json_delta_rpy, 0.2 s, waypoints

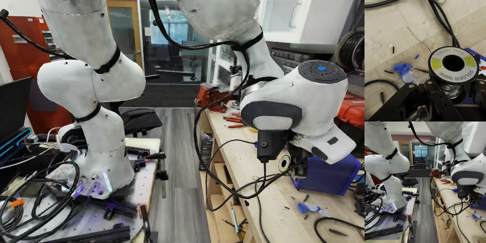R 571 -73 126, 33 31 -89, 32 85 42, 39. Camera 209 -477 480, 4 89 -45, 100 -4 3

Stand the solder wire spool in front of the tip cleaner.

{"arm": {"position": {"x": -10.0, "y": 36.3, "z": 21.5}, "rotation": {"roll": 3.9, "pitch": 7.2, "yaw": -4.0}, "grip": 0.00}}
